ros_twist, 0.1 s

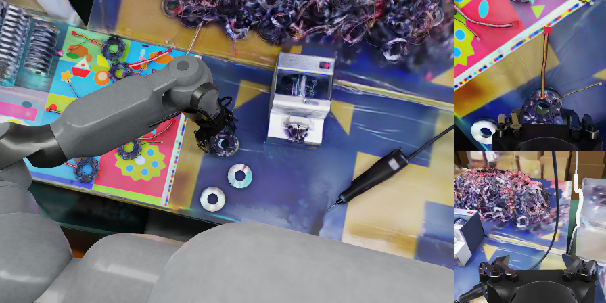R 297 -463 269, 78 28 -57, 34 -94 0, 89. L 325 73 41, -14 -23 -96, 87 -50 -1, 61. Camera 108 12 1133, 18 4 -98, 23 -97 0

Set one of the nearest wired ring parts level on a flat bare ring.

right_twist: {linear: {x: 0.000, y: 0.000, z: 0.000}, angular: {x: 0.00, y: 0.00, z: 0.00}}
right_gripper: {position: 0.089}
left_twist: {linear: {x: 0.004, y: -0.006, z: -0.023}, angular: {x: 0.00, y: 0.00, z: 0.00}}
left_gripper: {position: 0.047}
